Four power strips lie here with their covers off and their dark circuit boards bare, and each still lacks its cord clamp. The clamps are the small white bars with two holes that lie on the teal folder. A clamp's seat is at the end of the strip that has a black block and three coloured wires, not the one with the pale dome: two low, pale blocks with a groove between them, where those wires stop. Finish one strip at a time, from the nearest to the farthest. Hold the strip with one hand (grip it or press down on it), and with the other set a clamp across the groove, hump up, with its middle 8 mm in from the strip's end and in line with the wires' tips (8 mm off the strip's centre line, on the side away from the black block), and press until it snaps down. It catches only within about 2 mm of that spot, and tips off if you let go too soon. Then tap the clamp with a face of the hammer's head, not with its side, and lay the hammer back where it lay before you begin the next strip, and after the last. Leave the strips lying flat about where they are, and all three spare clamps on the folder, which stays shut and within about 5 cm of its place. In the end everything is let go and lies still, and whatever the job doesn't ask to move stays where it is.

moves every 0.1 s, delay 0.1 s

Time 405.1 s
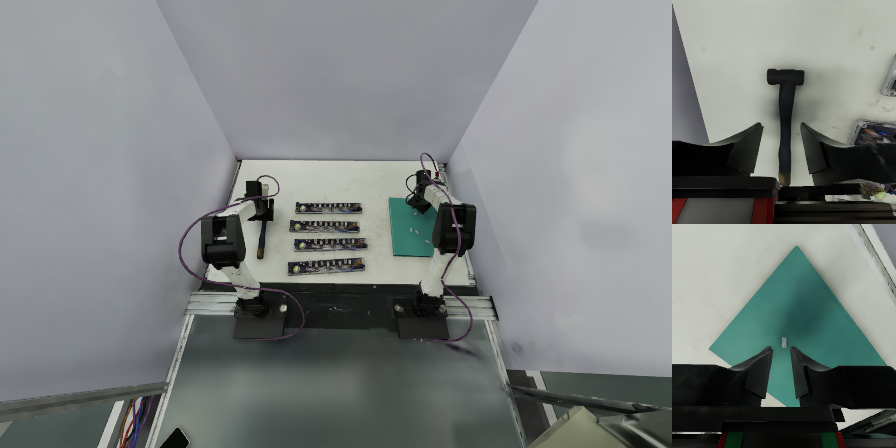C560 R595730403534587536568504427026 L414733393482586547598517506060

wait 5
L502506498497502500500
L503510497495503500500
L503517497494504500500
L503523497493504500500
L503527497493503499500
L503526498493503499500
L503522500494502499500
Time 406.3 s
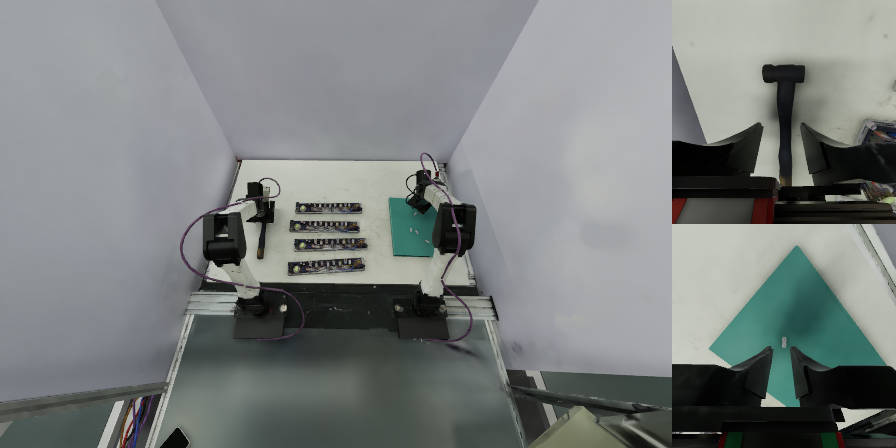C560 R595730403534587537568504427026 L414737392482588543598518503060

L502520502495502499500
L502518503496502499486
L502517505496502499486
L502518504496501499480
L500519503495501500489
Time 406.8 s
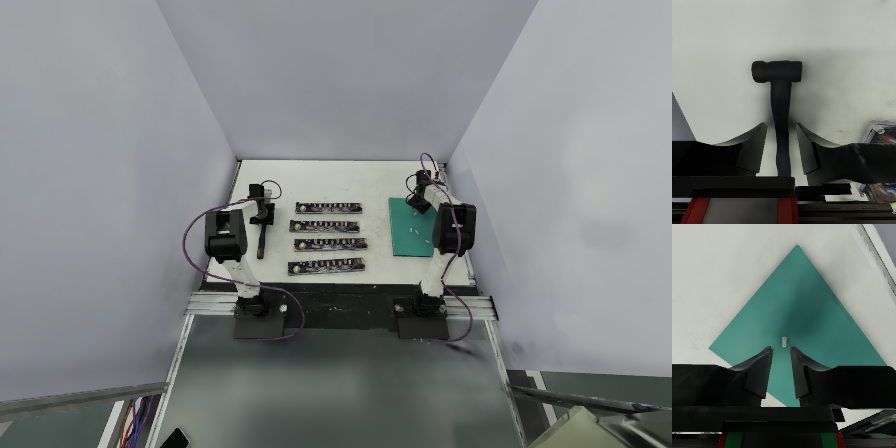C560 R595730402533587536568504427026 L415741391484590540599517501045

L501519500495501500485
L500519498495501501491
L500519497494501501466
L500519496494500501471
L500518495494500501476
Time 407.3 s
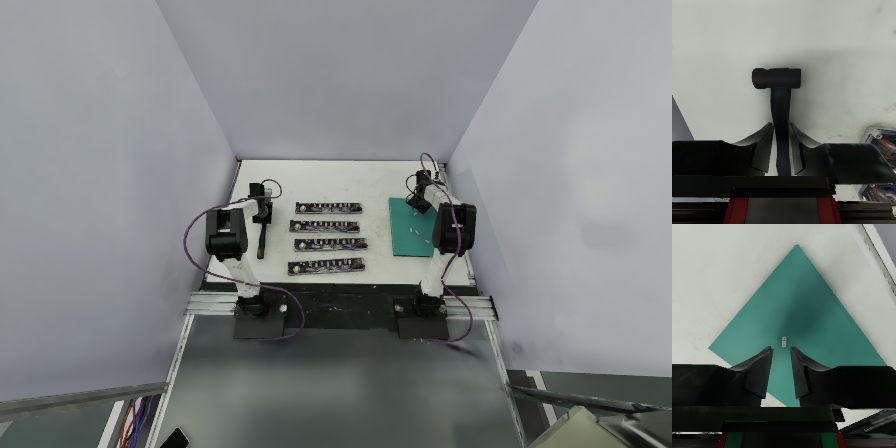C560 R595730402533587536568504427026 L415741393485590541599516501025

L500518495494500500476
L500519495494500500476
L500509495497500501490
L500499495499500501490
L501486485495500500490
L502474476490500500490
L508448475490500497490
L513422483493499494490
L538411500501499484490
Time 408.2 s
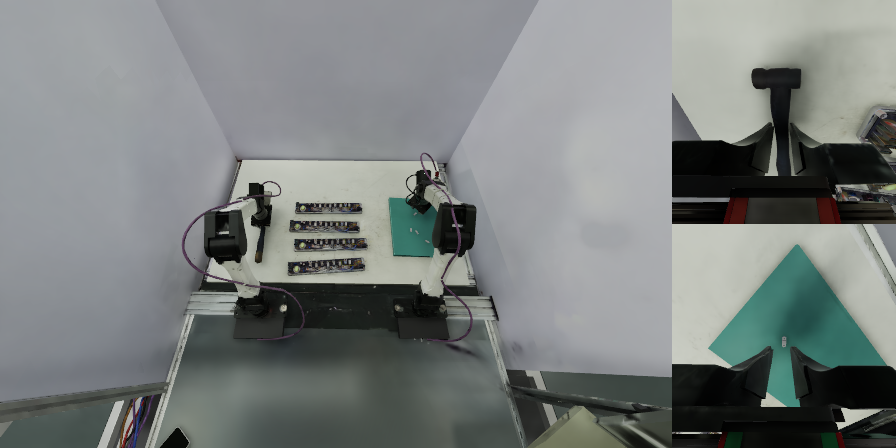C560 R595730402533587536568504427026 L415737385485594531599516500025

L562412509506498474490
L587436504505499465490
L605459497502501460490
L612472492499503457490
L612472492499502456490
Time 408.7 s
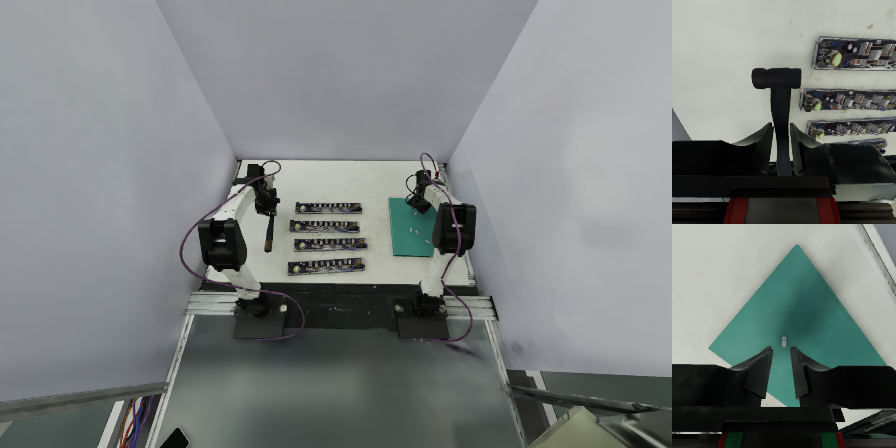C560 R595730402533587536568504427026 L436715388511593534599488501025

L610468494501502455490
L610466496502502454490
L612463497503502453490
L613458499504503452490
L614454499505504451490
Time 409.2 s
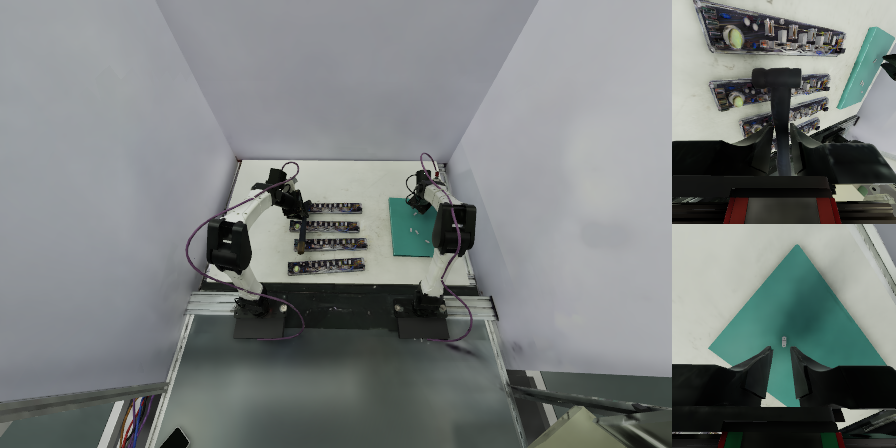C560 R595730402533587536568504427026 L472712383550582529585447504025

L613448498506505449490
L610446495507506449490
L607445493507507449490
L595460491506508455490
L585477489504508461490
